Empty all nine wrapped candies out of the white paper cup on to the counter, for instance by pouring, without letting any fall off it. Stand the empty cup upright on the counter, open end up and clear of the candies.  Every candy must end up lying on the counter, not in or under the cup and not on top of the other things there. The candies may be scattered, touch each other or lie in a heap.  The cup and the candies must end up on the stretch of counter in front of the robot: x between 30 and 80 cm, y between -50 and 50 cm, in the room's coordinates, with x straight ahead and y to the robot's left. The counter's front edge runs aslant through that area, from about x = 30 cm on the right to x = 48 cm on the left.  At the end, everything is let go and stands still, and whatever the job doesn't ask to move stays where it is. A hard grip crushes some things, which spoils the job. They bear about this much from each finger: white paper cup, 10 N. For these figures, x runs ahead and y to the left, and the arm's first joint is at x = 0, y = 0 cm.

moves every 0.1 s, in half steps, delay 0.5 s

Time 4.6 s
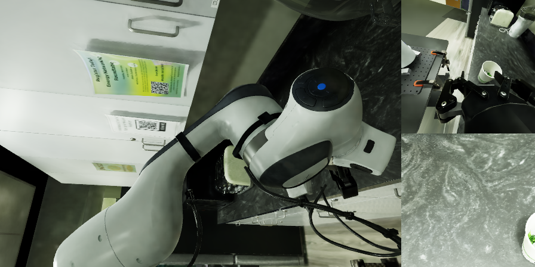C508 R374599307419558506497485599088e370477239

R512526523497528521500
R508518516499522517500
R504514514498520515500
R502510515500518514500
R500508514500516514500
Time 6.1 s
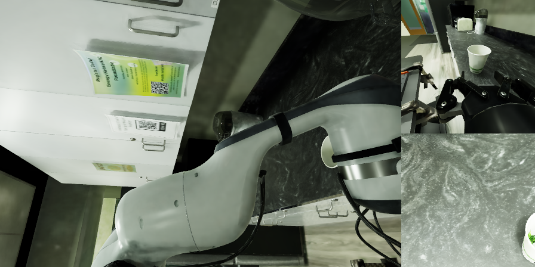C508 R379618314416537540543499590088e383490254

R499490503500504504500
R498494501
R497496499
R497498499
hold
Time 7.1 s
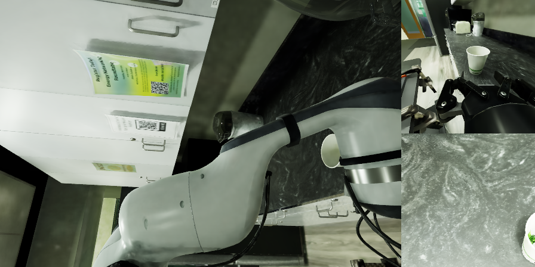C508 R379617315416534543545500589088e384491254

R453534539
R441546542
R437552539
R440550535499498494500
R458542524499498494500
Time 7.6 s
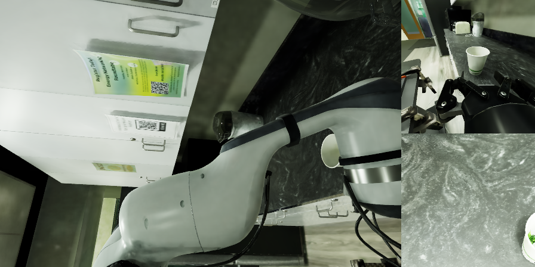C508 R378617316416533543546501589088e384491255

R466534517500498493500
R472528513500500493500
R474526511500500493500
R475524509500498493500
R476524508500498493500
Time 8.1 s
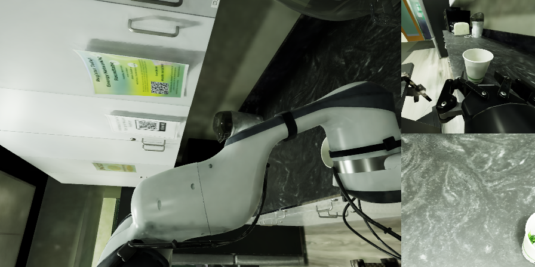C508 R367621324416532543546502589088e381493258

R480524506502498492500
R481524507502498492500
R482522504502498492500
R482522504502498492500
R487522501502498492500
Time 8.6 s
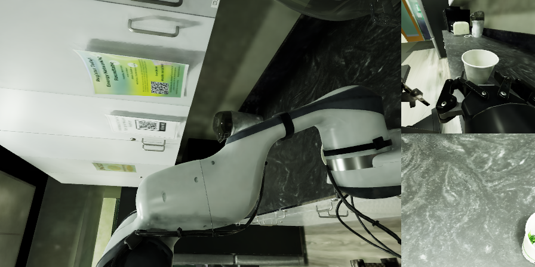C508 R361622327416532543546502589088e380494260

R493520500502498492500
R497520499502498492500
R499520498503498493500
R499520498503498493500
R499520498503498493500
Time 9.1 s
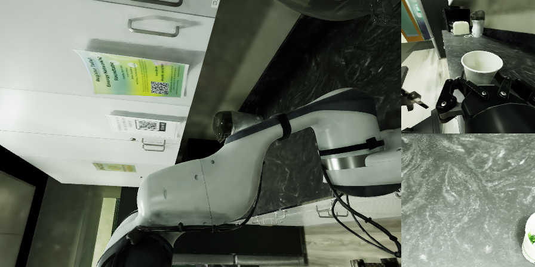C508 R358623328416532543547503588088e378494261

R499518498503498493500
R499514498
R499508498
R500504500
hold
R504498500
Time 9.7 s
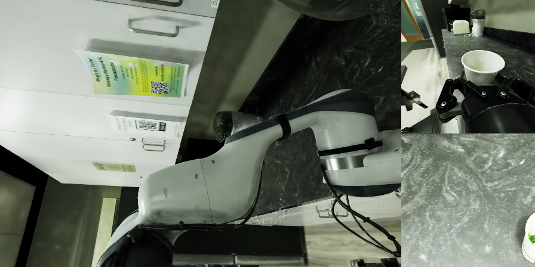C508 R357624328416533543546501589088e378494261

R504498500
hold
hold
hold
hold
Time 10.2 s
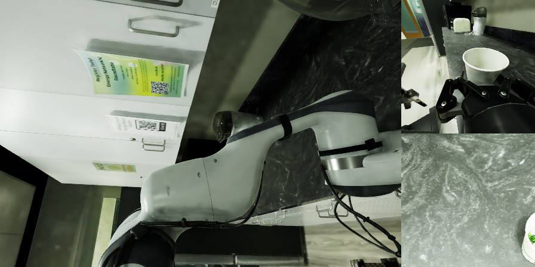C508 R357625328417534543546500589088e378494262

hold
R498498501498500501486
R498498501498500501486
R498498501498500501487
hold
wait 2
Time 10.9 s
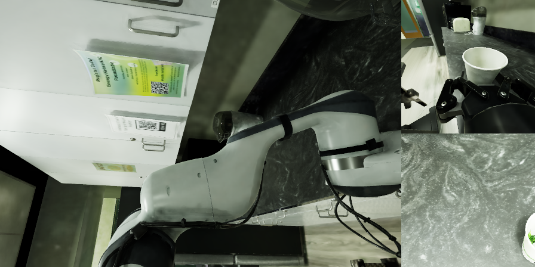C508 R357626328417535543546500589088e378494262

R489462512
R475426525
R477426524
R480438517
R487462501
R493484493
R497496488
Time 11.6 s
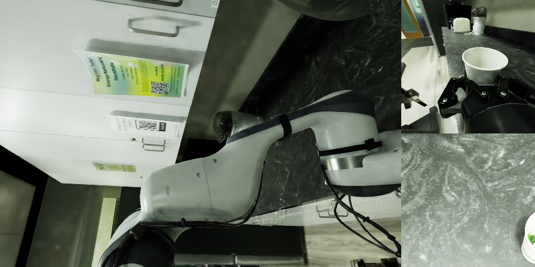C508 R357625329417535543546500589074e377494262

R499498491
R501496497
R504494502
R503494505
R500496504
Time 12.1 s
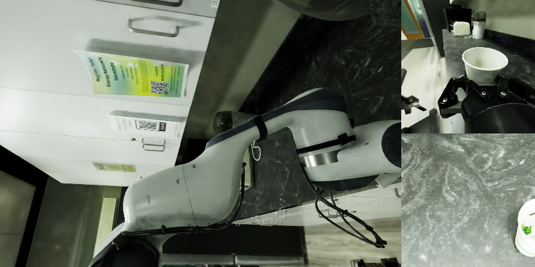C508 R354617332416534542545500589074e374489258

R498498504
hold
hold
hold
hold
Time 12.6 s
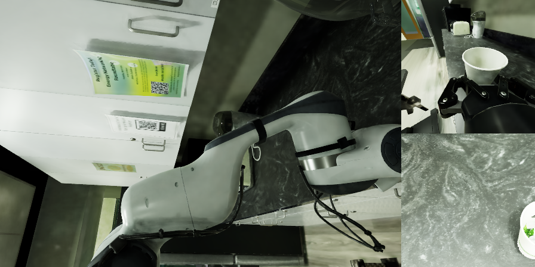C508 R354616331417535543546501589074e374488257

hold
hold
R500518500
R500530500
R500538500
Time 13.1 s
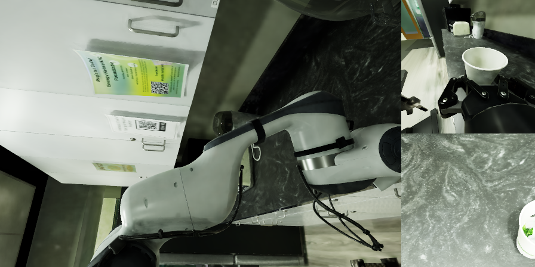C508 R354616331417535543546501589074e374488257

R500542500
R502542503
R503538505506496499500
R505536508506496499500
R504536510506496499500
R504534510506496499500
R503530508506496499500
R503524508506498499500
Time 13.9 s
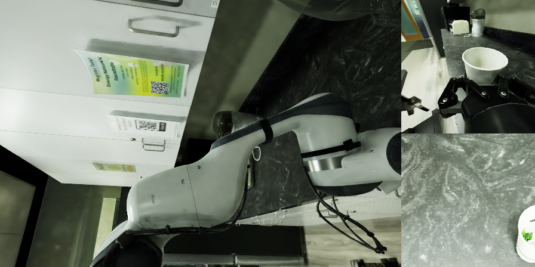C508 R353620330417535543547503588074e375490259

R504518507506498499500
R504514507506498499500
R504514507506496499500
R504514507506496499500
R501512506506496499500
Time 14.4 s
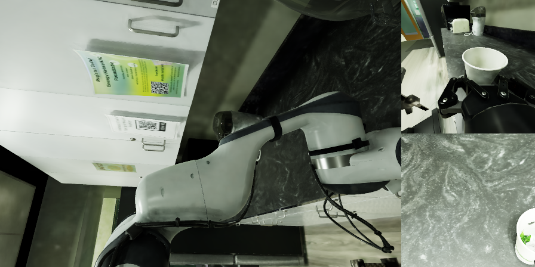C508 R353624330417535543547503588074e376493261

R499510503
R498504501
hold
hold
hold
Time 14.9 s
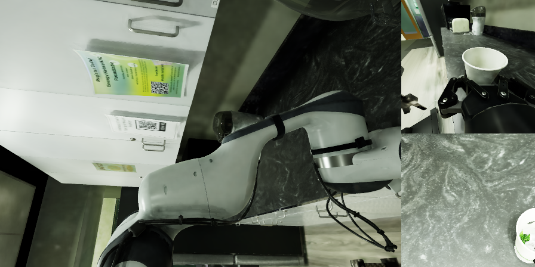C508 R354625331417535543546502589074e376494262

R499496498
R499494498
R501496497
R501496497
hold
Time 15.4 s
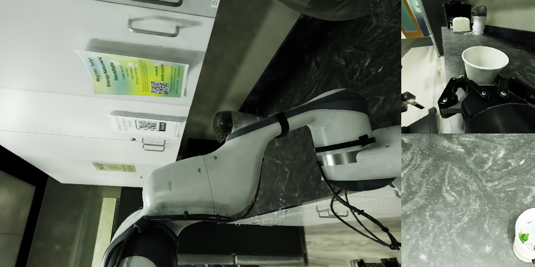C508 R354626331417535543545500589074e377495263

R501498497500500500508
R501498497500500500508
R501498497499500498507
hold
R501498497499500498491
R501498497499500498491
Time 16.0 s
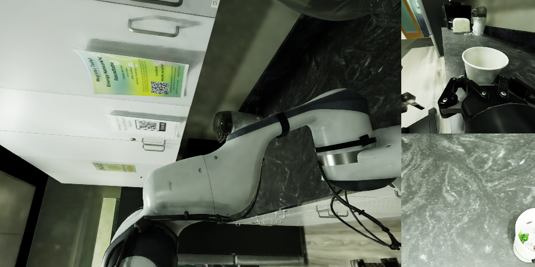C508 R354626331416534543545500589075e377495263

R501498497499500498492
hold
hold
hold
R486462508
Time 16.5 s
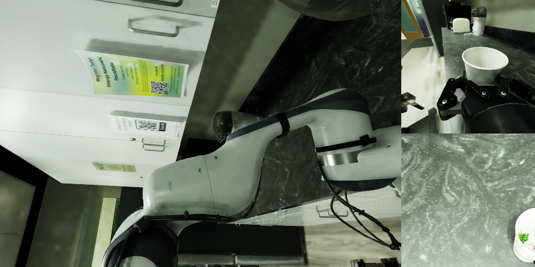C508 R354626331416534543546500589077e377495263

R472424520
R472428520
R476444515
R484472505
R492494498494502501500
R496504498
R498508501
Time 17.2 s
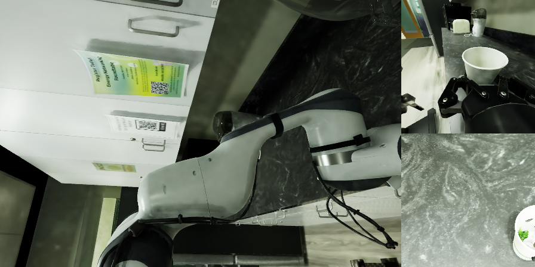C508 R353622333416534543545499589073e376493262

R500506504
R501504506
R503502508
R503502508
R504502507
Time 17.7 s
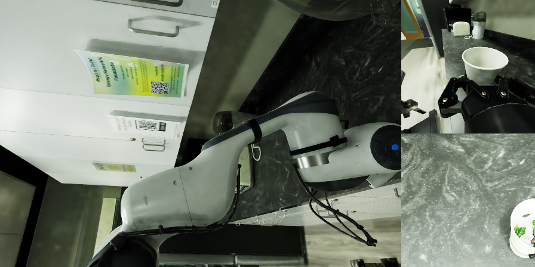C508 R351616333416535543545500589073e372488258

R504502507
R503504505
R502504503
hold
hold
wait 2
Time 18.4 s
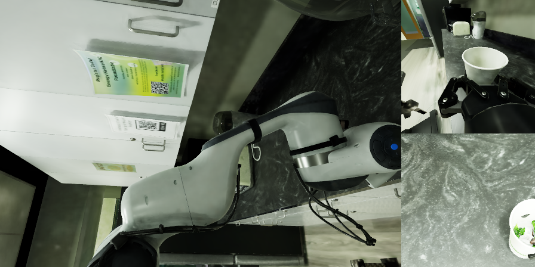C508 R351616334416535543546501589073e372488258

hold
hold
hold
hold
hold
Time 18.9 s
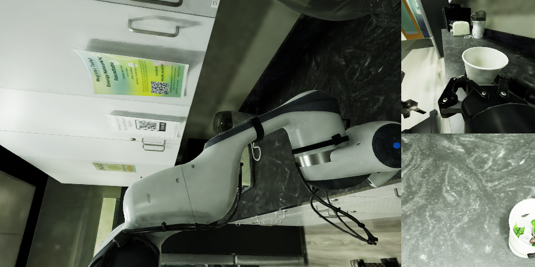C508 R351617334416535543546501589073e373489258

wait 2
R477496519511496495500
R454496540520492490500
R436496556528488485500
R426504563531486481500
R423510565531486478500
R425516566531486478500
R428518566533486477500
R431520567533486477500
R433520566533486477500
R431520567533486477500
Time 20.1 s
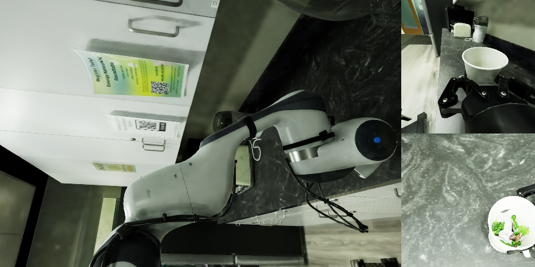C508 R342614342416532543542487590073e370489260

R430520570533488477500
R430520570533488477500
R430520570533488477500
R430520570533486477500
R430520570533486477500
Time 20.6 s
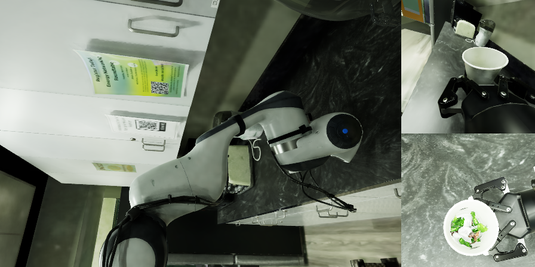C508 R328613353416532543532466588073e365491264

R430520570533486477500
R435522566531488478500
R443522559527490479500
R454524550523492481500
R467522537518494484500
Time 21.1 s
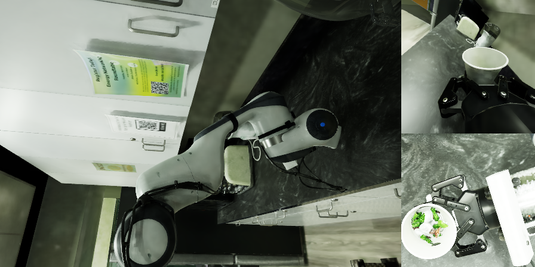C508 R314613365416532543521446582073e360495269

R482522523541486475500
R492522514564476462500
R500520507584470453500
R500520504592466447500
R502518503595464445500
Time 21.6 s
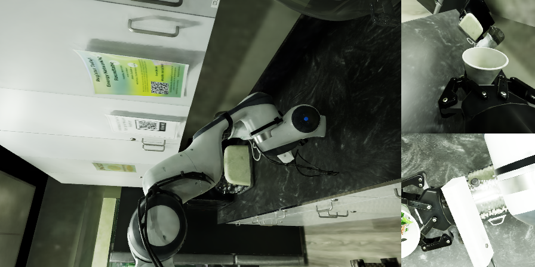C508 R303613375416533542510432573073e356499273

R501518502597462444500
R501518502582466451500
R498516501571472458500
R498514501560476465500
R498512501557478467500
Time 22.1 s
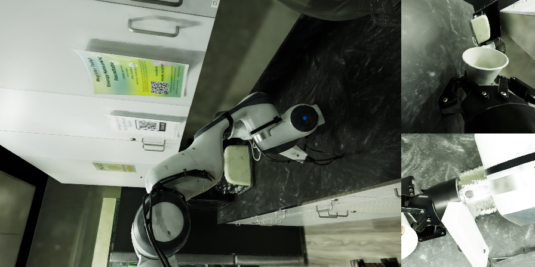C508 R301613377416532543484409538073e355501274

R500508500555478468500
R500504500554478469500
R499496498554478469500
R499492498552478470500
R498486497554478469500
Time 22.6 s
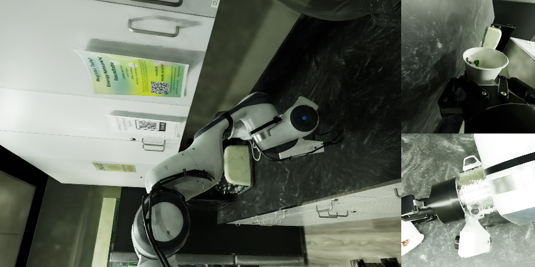C508 R302614378416533544459410489073e354501274

R499480494554478469500
R500476493554478469500
R499476491554478469500
R500484488539484476500
R500492486524488482500
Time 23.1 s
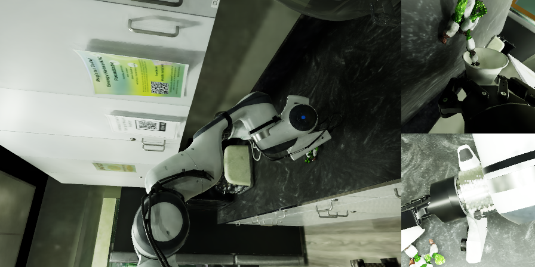C508 R302614378416533544448426457073e353501274

R501498483513492490500
R500502481508494490500
R500504481506496491500
R500504481505496492500
R499502484503496493500
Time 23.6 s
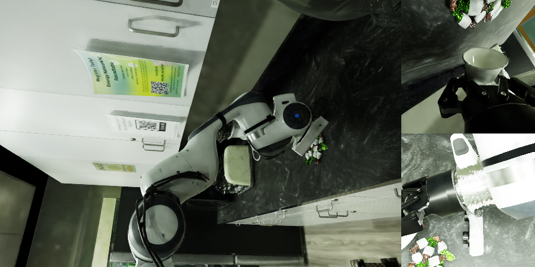C508 R301610380417533544445449434073e353499273

R500500488
R500498493
R502498496
hold
hold
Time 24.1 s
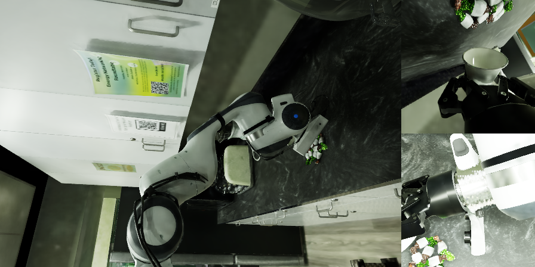C508 R301610379417534544445453431073e352498273

hold
hold
hold
hold
hold
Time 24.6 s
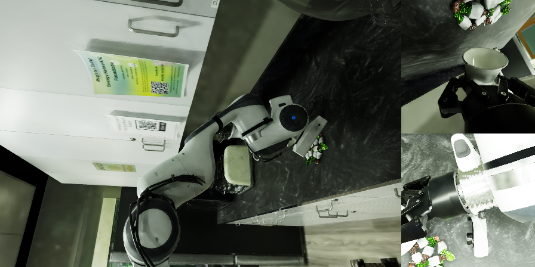C508 R302609378417535544444455430073e351497272

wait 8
R499502503460516523500
R499502503420534543500
R499502503394544557500
R498500504413536545500
R498500504406540549500
R498502504393544555500
R498502504382548560500
R499504503407538547500
R500506504400540548500
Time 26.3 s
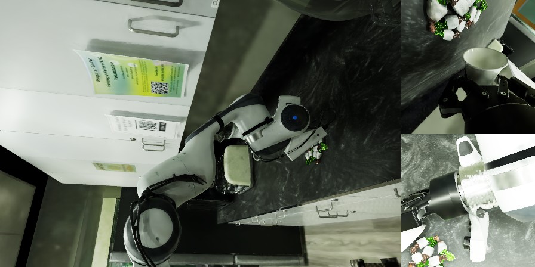C508 R302609377417534543447426458073e352497272

R500506504393544551500
R500506504412536541500
R500506504403540544500
R501506506394544550500
R501508506412536541500
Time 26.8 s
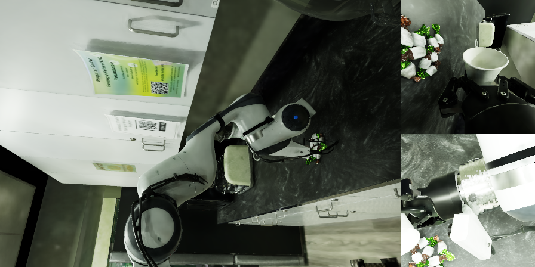C508 R301608377416533543474406522073e353497272

R528508492434528530500
R554508478452522521500
R567508468460518515500
R578504456465516515500
R581496449466514517500
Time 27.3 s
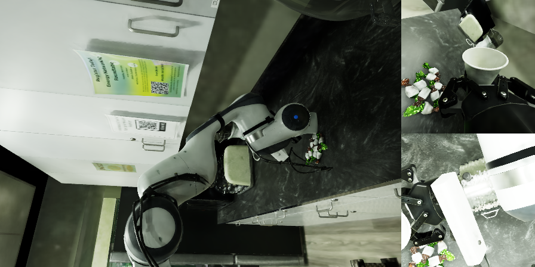C508 R301608377416533542511433573073e354497272

R576490448467514516500
R577490445466514517500
R575490443466514517500
R570490447467512516500
R573494447467514516500
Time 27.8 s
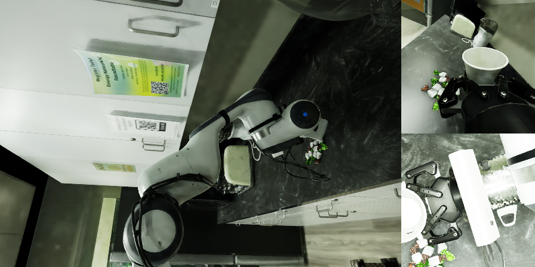C508 R311611374416534543527458586073e358497271

R575498446466514517500
R570500449467514516500
R571508451471512514500
R567514453475510513500
R562518456479508511500
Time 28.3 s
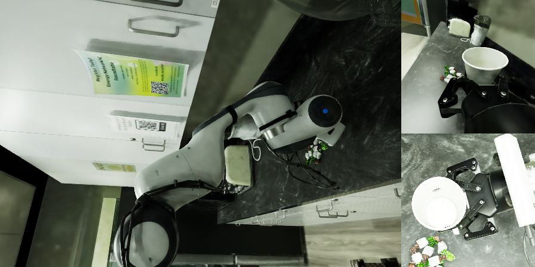C508 R326612366416534543536476590073e364495268

R543514471484506508500
R528524480489506505500
R513532490492504505500
R505536492493502504500
R507536496495502503500
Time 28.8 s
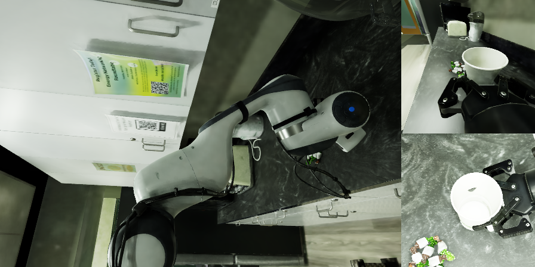C508 R340615358416535543543493590073e369495266

R510530501
R512524504
R513522506
R513520506
R510522505
